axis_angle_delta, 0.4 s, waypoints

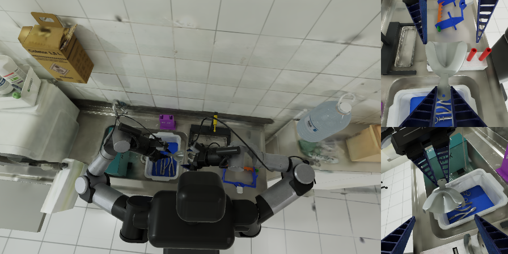R 265 36 355, 9 83 -54, 91 -29 -29, 92. L 282 120 341, -9 -73 -68, -99 11 1, 22. Camera 53 12 1326, 37 0 -93, 2 -100 1

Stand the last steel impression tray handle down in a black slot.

right position: 0.3 0.2 1.7; rotation: 0.42 -0.85 0.33 11.5
left position: 0.0 0.0 0.0; gripper: 0.0
